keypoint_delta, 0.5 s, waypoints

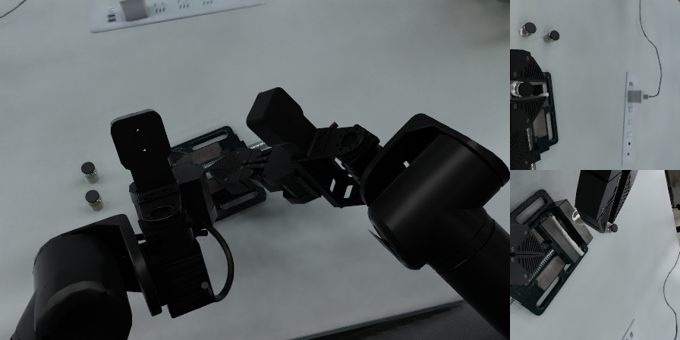R -46 734 384, -69 67 27, 36 0 93, 0. L -119 669 361, -23 69 68, 95 0 32, 18. Camera 780, 0 88 47, 100 0 0

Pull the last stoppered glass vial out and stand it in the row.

R500500500502500502502500502 L440520470483500494517500506
